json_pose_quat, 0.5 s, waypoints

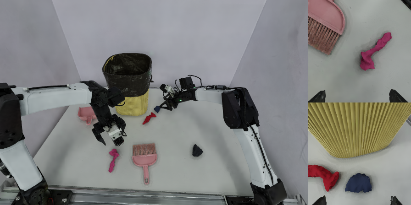R 521 -59 81, 28 76 -58, 94 -35 0, 74. L 227 173 122, -12 -16 -98, -63 78 -5, 82. Camera -161 -12 682, 75 1 -66, 3 -100 2
{"right": {"position": [0.521, -0.059, 0.081], "rotation": [0.262, -0.731, -0.507, -0.373], "gripper": 0.074}, "left": {"position": [0.227, 0.173, 0.122], "rotation": [0.085, 0.330, -0.938, 0.056], "gripper": 0.082}}

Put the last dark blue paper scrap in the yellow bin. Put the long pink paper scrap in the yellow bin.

{"right": {"position": [0.519, -0.061, 0.068], "rotation": [0.273, -0.728, -0.510, -0.368], "gripper": 0.075}, "left": {"position": [0.207, 0.174, 0.094], "rotation": [0.098, 0.267, -0.958, 0.027]}}
